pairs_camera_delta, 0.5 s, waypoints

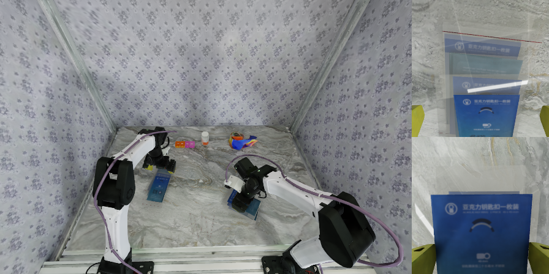R 155 274 774, -17 60 78, 52 -62 59, 75. L -223 164 868, -1 68 73, 99 12 -10, 92. Camera 811, 1 -68 -73

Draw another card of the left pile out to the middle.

R: position x=+2 y=-2 z=+1 rotation rx=+1.2 ry=-0.7 rz=+0.4 grip=-10 | L: position x=-6 y=+36 z=-28 rotation rx=-10.6 ry=-1.3 rz=+1.6 grip=+1
